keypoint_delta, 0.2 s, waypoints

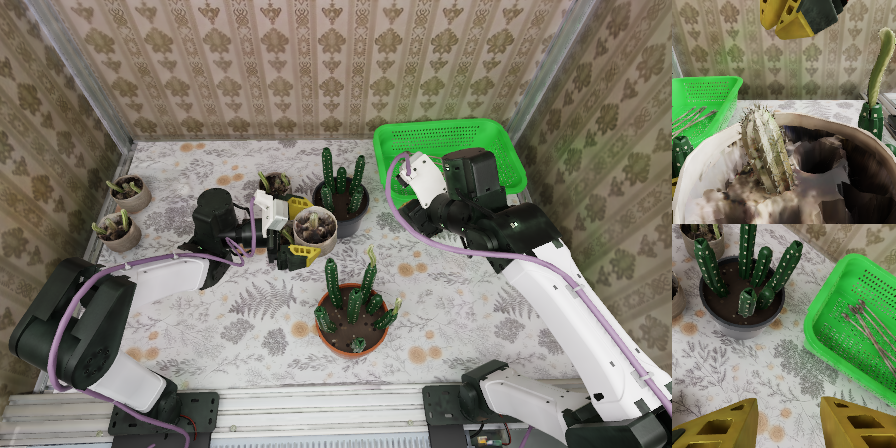R 156 561 407, -29 68 68, 76 -27 59, 31. L -33 621 378, 99 5 9, 9 1 -100, 83. Camera 840, 1 84 54, 100 -2 0

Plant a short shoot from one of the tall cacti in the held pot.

R497494468493495502507500501 L500500500499500511501500489
